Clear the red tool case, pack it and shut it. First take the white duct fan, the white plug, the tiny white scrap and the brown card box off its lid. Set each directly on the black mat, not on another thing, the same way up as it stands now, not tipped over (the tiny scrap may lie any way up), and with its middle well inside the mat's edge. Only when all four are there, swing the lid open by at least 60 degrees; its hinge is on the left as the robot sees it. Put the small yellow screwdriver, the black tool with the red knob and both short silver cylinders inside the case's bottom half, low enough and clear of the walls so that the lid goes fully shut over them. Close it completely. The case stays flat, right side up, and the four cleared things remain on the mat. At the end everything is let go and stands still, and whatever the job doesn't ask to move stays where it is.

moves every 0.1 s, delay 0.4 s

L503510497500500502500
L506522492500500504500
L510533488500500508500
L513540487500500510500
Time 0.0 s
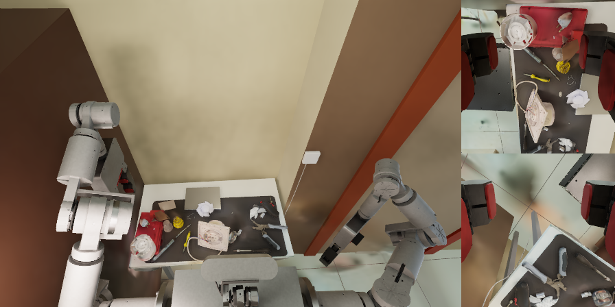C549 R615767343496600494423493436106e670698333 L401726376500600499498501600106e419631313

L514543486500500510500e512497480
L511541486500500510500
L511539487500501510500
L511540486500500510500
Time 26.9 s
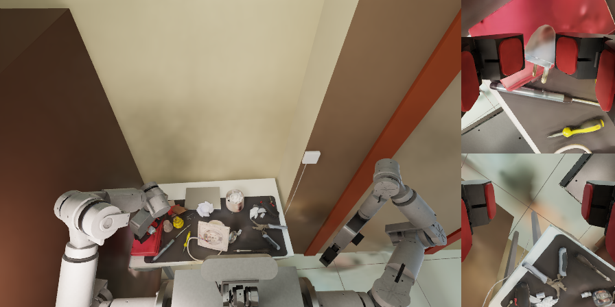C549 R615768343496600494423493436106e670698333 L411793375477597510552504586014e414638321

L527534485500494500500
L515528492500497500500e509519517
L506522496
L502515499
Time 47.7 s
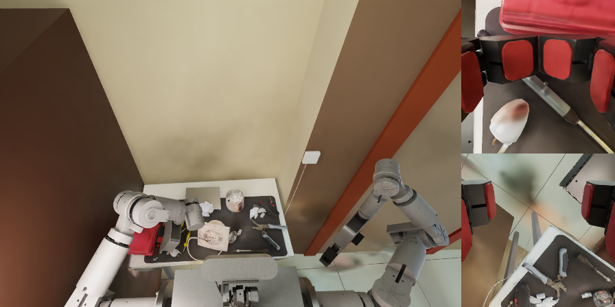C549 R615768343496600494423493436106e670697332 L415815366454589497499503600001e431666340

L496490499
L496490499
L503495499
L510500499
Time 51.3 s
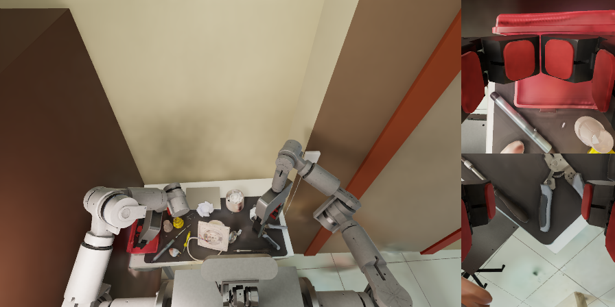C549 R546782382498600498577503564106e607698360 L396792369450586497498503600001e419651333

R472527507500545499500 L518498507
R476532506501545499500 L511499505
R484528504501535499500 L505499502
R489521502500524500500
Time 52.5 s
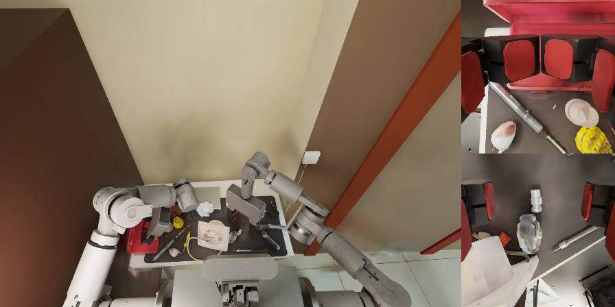C549 R521802388500600500581500441106e580703355 L404790373449586497498502600001e422654335

R497514500501496501493 L549494508484531480540
R499514500500498501493 L553497509486533478540
R499515500500499501493 L552501508489534478533
R500515500500500500493 L550509508491534478532
R500514500500500500493 L548514508492534478511
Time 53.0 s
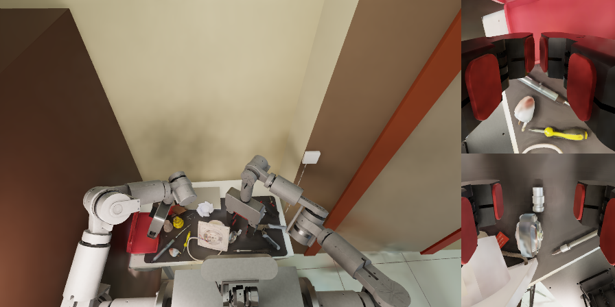C549 R519807387498600501583502445089e581706355 L416789375465593496528515595052e415653335

R500510501500500500493 L536522506493523484500
R500508500500500500493 L526527504494511490500e509525514
R500505500500500500495 L516524501496505494500e512516508
R501505499500500500493 L511517500497504496500
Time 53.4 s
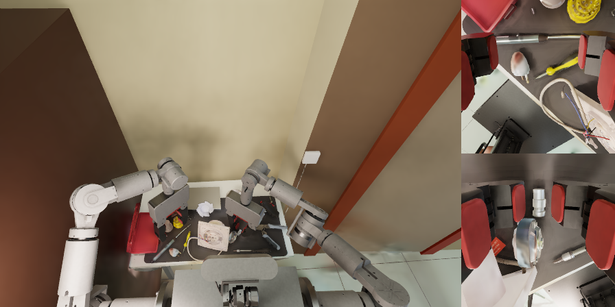C549 R519813387497600501584503446056e582710355 L438790379494599492575510565106e404659339

R500504500500500500496e498507498 L505509499499502498500
R501503500500500500493 L501503499
R500500500500500500496 L500500500
R500500500 L500500500
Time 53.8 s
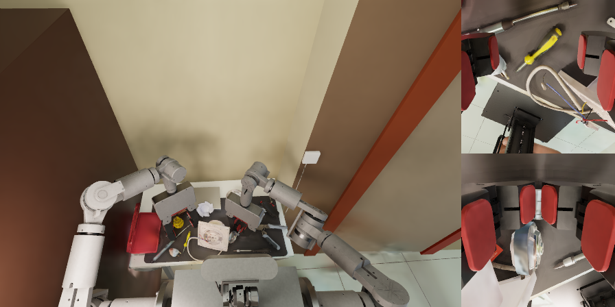C549 R519816387497600501584503447018e582712355 L448800381506599485586502551105e404668344

hold
R500500501500500500507
hold
hold
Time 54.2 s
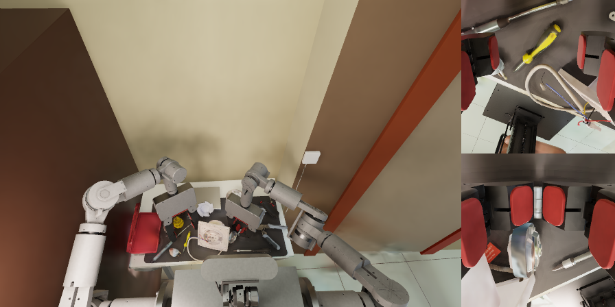C549 R519817387497600501584503446003e583713355 L448802381507599484587502549106e404670345

R500500500501500500507
hold
hold
hold
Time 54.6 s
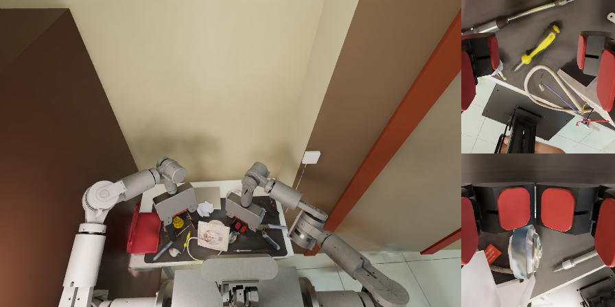C549 R519817387497600501584503446001e582712355 L449801381507599485587502550106e404670345

hold
hold
hold
hold
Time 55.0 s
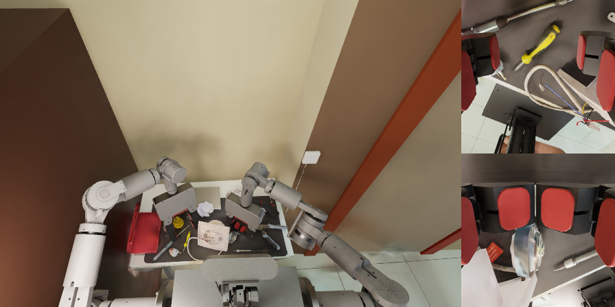C549 R519816387497600501584503447001e583713355 L449801381507599485587502550106e404670345

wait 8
R500494500500500500505 L502507499
R500488500 L505513498
R500480501 L506515499
R500473502 L505516500e512505502
R500478502 L503511500e512502501
R501485501 L503506500
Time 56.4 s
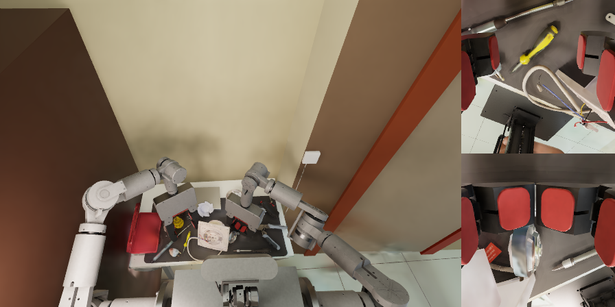C549 R519816387497600501584503446001e583712355 L449803381507599485587501550106e404670345

R501492501 L502503499
R500498500 L500501500
hold
hold
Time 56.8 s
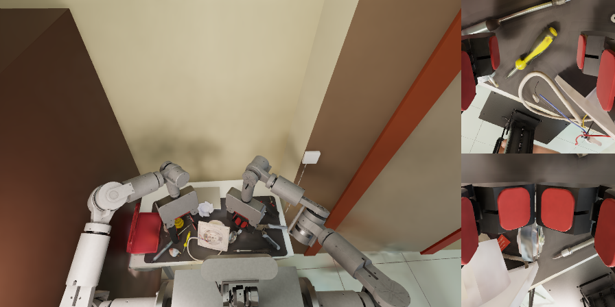C549 R520806388497600502584503446001e582707356 L450808381507599485586502550106e407671346

R500498500500499500540 L501504499500500500495
R500496500500499500540 L502508499500500500495
R499497500500500500540 L502510499500500500493
R499499500500500500540 L501510499500500500493
R500500500500500500540 L500508500500500500495e509501500
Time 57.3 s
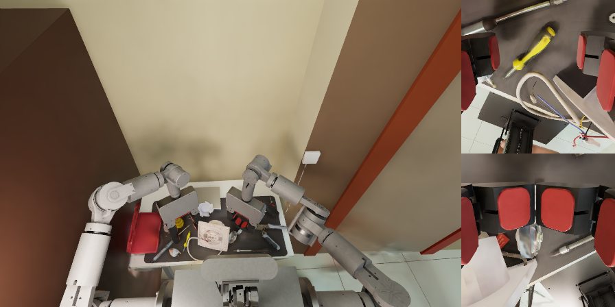C549 R520805388497600502584503446011e582706356 L451809381507599485586501550101e407672346

R500500500500500500530 L499507499499500500493e510499499
R500500500500500500518 L500504498499500500493
R500500500500500500505 L500503499500500500493
L499502499500500500493
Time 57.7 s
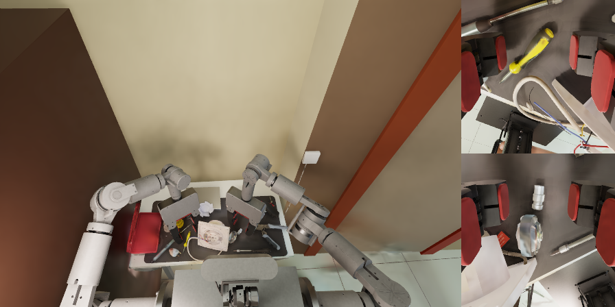C549 R520805388498600502585503447086e582706356 L451812381507599485586501550089e408673347

L498501499500500500493
L498501499500500500493
L499502500500500500493
L499502500500500500493
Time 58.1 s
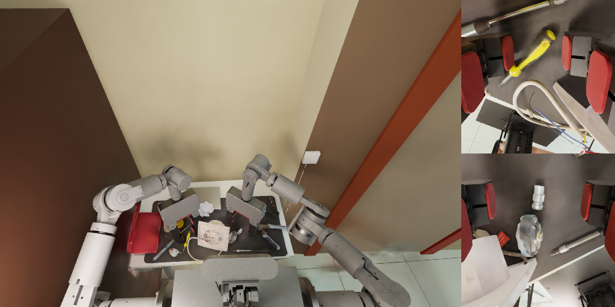C549 R520805388498600502585503447106e582706356 L451814381507599485586501550072e411673346

L499500500500501500493
L500501499500500500493
L500502500500500500495
L500504500500500500493
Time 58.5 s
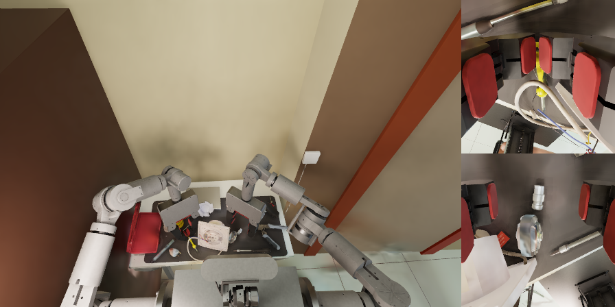C549 R520805388498600502585503447106e582706356 L451815380507599485587502550035e410673346

L500504500500500500496
L501503500
L501502499
L501501499500500500507
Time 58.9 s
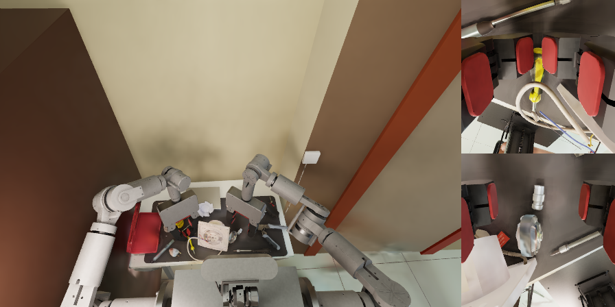C549 R520805388498600502585503447106e582706356 L450815380507599484587502550008e411673346

hold
L500496500
L500491500500500500507
L500494500
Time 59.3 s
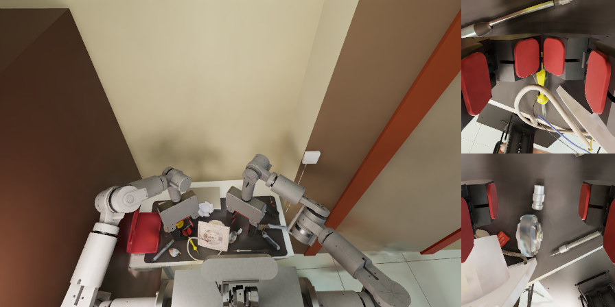C549 R520805388498600502585503447106e582706356 L451817380507599485587502550002e413672346

hold
hold
hold
L502502498500497500500
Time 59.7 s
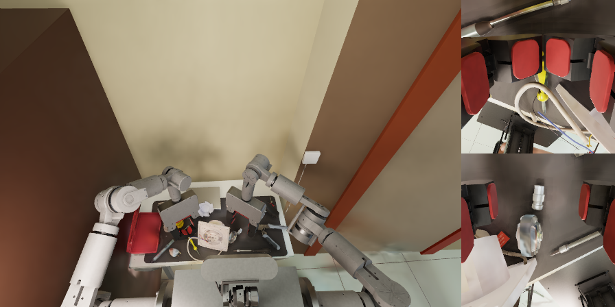C549 R520805388498600502585503447106e582706356 L451815380507599485587502550002e413672346

L504503497500494500500
L503505498500496500500
L501506500
L500505500
L500503500
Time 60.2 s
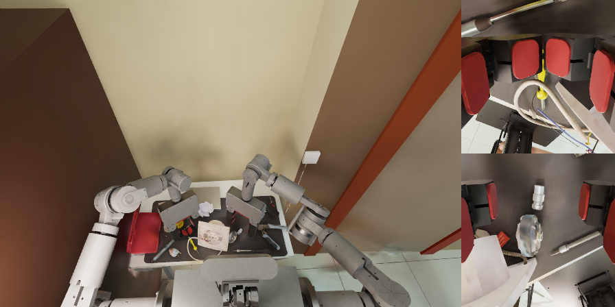C549 R520805388498600502585503447106e582706356 L451815379507599485585502552002e413671346

hold
hold
hold
hold
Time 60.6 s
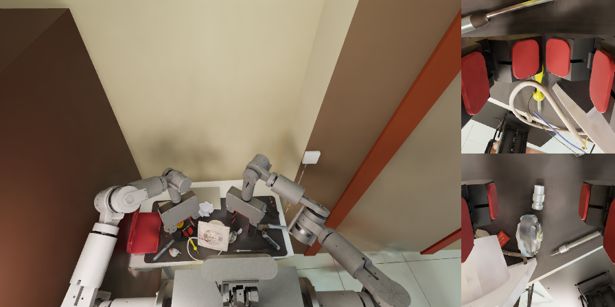C549 R520805388498600502585503447106e582706356 L452817379508599485584502554002e413672346

L500502500
L500503500
L500502500
hold
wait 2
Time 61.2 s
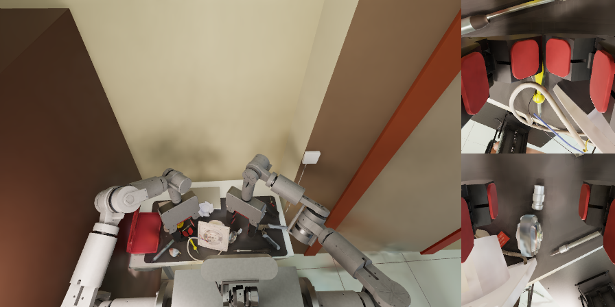C549 R520805388498600502585503447106e582706356 L452817379508599485584502554002e413672346

L499501501
L499501502501500501500
L497501505502500501500
L496500508503500501500
L495500510504500502500
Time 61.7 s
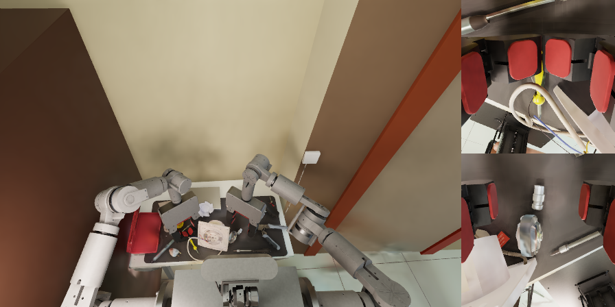C549 R520805388498600502585503447106e582706356 L451818379508599485584502554002e413672346

L494501512504500503500
L495500510503500502500
L495500509503500502500
L496500507
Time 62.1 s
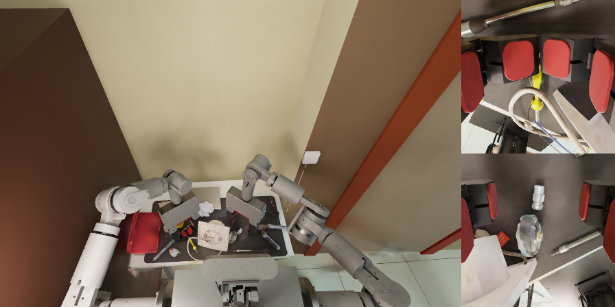C549 R520805388498600502585503447106e582706356 L450818381506599488584502554001e414671346

L498500504e495500500
L500495501
L499490501
L503480494498500499500
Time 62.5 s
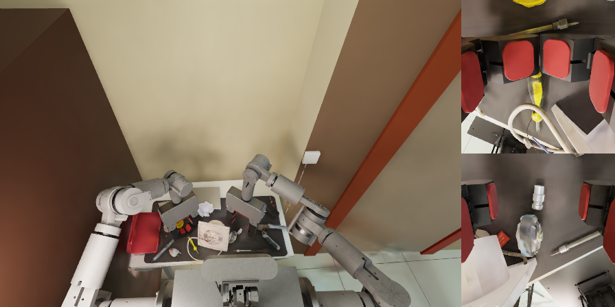C549 R520805388498600502585503447106e582706356 L448819385503600492584502555001e415670345

L508471489496500497500
L506482492498500498500
L501495498
hold
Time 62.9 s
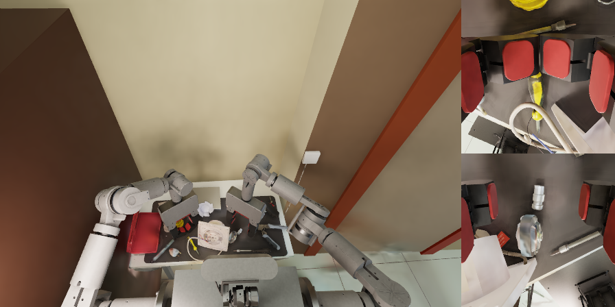C549 R520805388498600502585503447106e582706356 L448816385502600492584502554001e414669345

hold
hold
R499507499500502500495 L500494497501498499540
R497514499500504499495 L501489494502496499540
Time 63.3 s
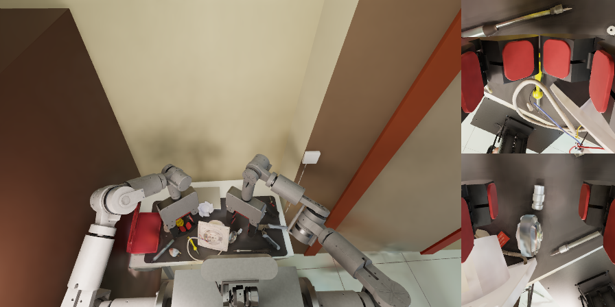C549 R520805388498600502585503447106e582706356 L450809383505599490584501554001e413665343

R497515499500505499493 L502490495502495499540
R498514499500504500493 L502495496502495499540
R499515500500502500495 L501498497501497500540
R499516500500501500493 L501499500500500500526
R500513500500501500493 L501500500500500500511
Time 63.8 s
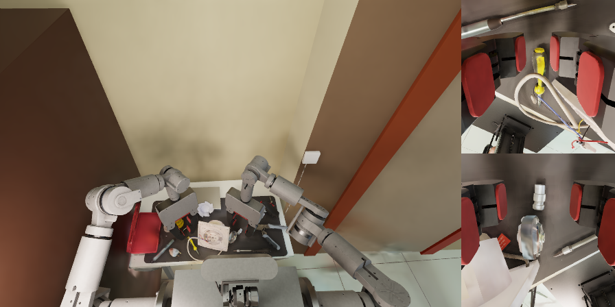C549 R519807388498600502582502444087e581707355 L450807381506599491582500557053e412662342

R500511499500500500493
R500508500500500500493
R501506500500500500493
R500504500500500500493
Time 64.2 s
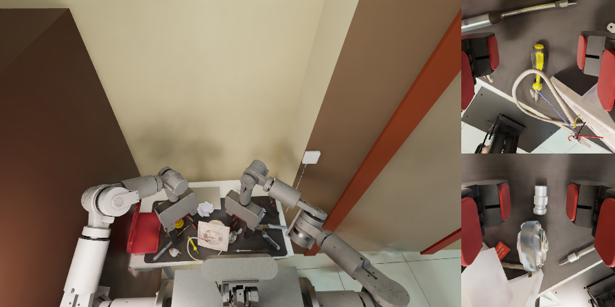C549 R518814388498600502581502441072e581710355 L450806380507600493580499560105e411659340

R500500500500500500493
R500500500500500500493
R502498497500500499493
R501496499500500500495
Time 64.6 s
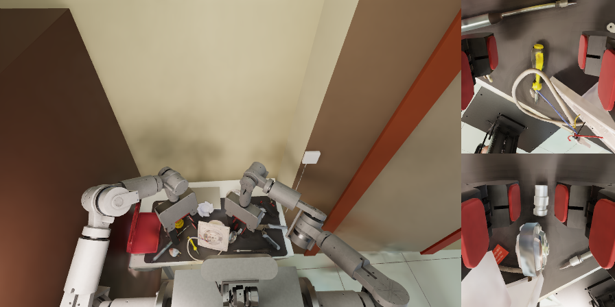C549 R518816388498600502581503441035e581712355 L450806380507600493580499560106e411659340

R500498500500500500493
R500500500500500500496
R500500500500500500495
R500500500500500500496
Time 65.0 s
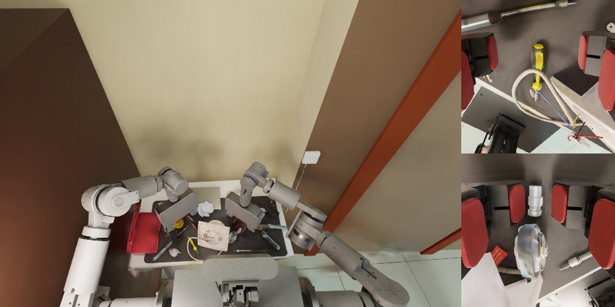C549 R519816387498600502581502441023e581712355 L450806380507600493580499560106e411659340

hold
hold
hold
hold
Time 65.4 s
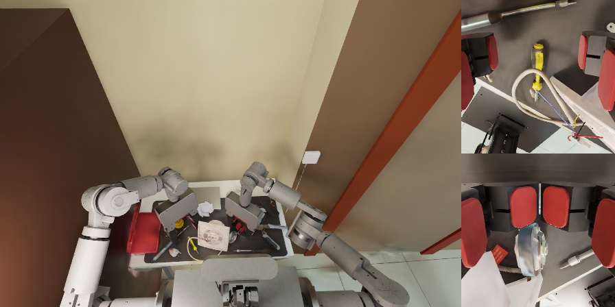C549 R519815387498600502581503441002e581711355 L450806380507600493580499560106e411659340

R500494500499500500507 L500504499500500500495
R500488500 L501508498500500500495
R500479501 L503511499500500500493
R501474502 L504513500500500500493
R501479502 L504513499500500500493
R501487501 L503513499500500500493
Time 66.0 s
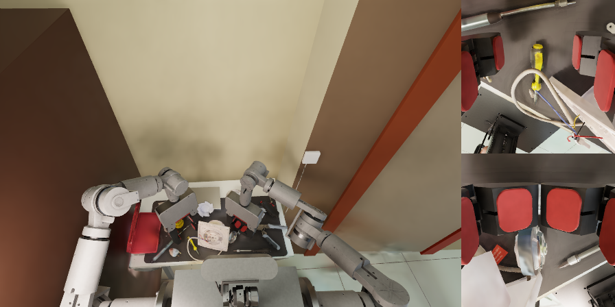C549 R519814388498600501581502441001e581710355 L451807380507600493580499561099e411659340

R501494501 L501510498500500500493
L500508498500500500493
L499506499500500500493
L499505499500500500493
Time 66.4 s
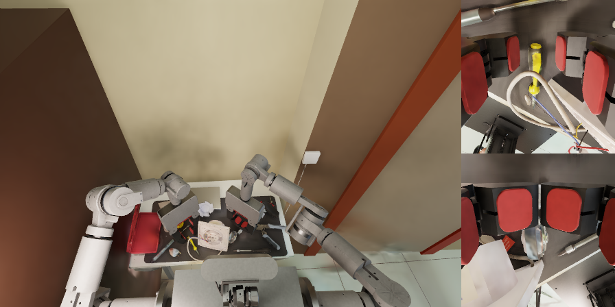C549 R519805389498600502581502441001e580705355 L452812379507599493580499560070e412662342

L499504498500501500493
L499503498500500500493
L499503499500500500493
L499502500500500500493
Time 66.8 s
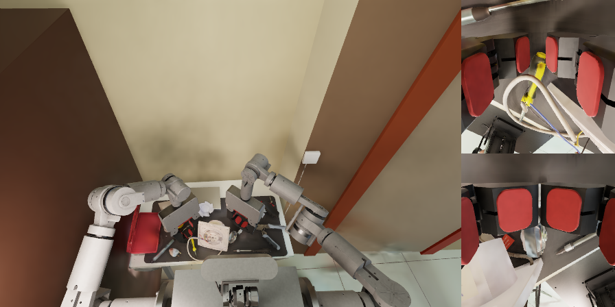C549 R519805388498600501581502441001e580705355 L452815379507600493579499561041e413663342

L500500500500500500493
L500500500500500500493
L499502499500500500496
L499501499500500500495
